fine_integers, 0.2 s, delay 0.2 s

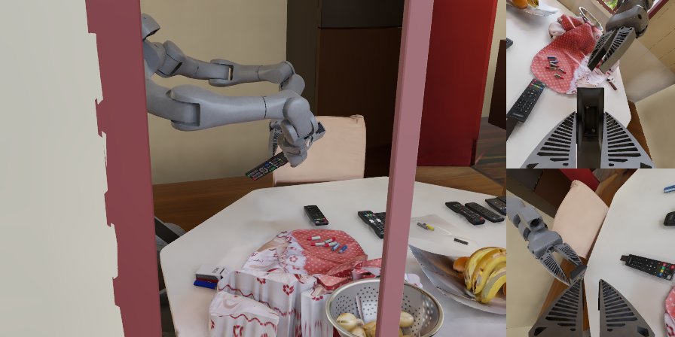R 493 -36 235, -10 82 -57, 55 -43 -72, 27. L 448 68 202, -10 -81 -58, -76 -31 57, 45. Camera 549 -1768 834, -10 93 -34, 99 10 0
49272,-3566,23486,-20760,-6810,-2242,2719,44789,6754,20217,19839,-9796,3791,4481

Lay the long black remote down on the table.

52405,-5515,20537,-22871,-8411,-2370,2862,44944,5756,17284,20182,-13438,3218,0
